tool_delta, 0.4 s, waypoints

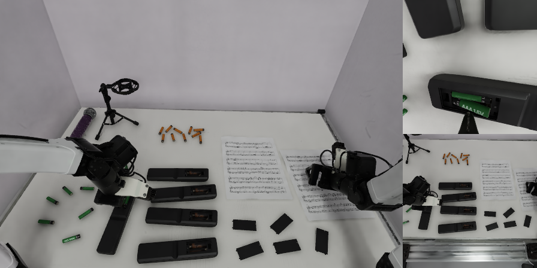R 415 639 549, -4 58 81, -99 -16 6, 94. L -226 623 439, 1 96 29, -12 29 -95, 0. Camera 670, 1 65 76, 100 -2 0

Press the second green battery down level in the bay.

R500500500500500500500 L502510501496502501500
